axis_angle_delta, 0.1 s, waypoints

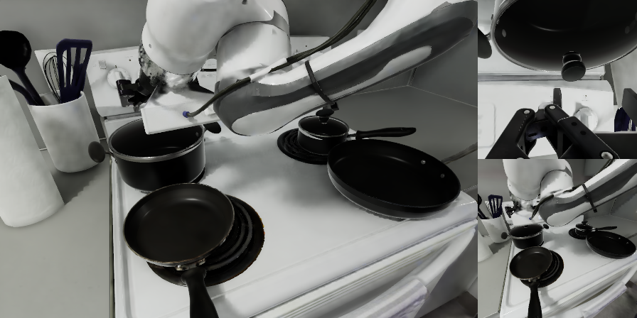R 736 496 207, 77 6 -63, -3 100 6, 67. Camera 195 597 404, 73 -41 -54, -49 -87 -1

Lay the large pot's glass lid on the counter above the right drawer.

position: 0.4 -0.8 0.3; rotation: -0.94 -0.33 0.03 3.4; gripper: 6.7
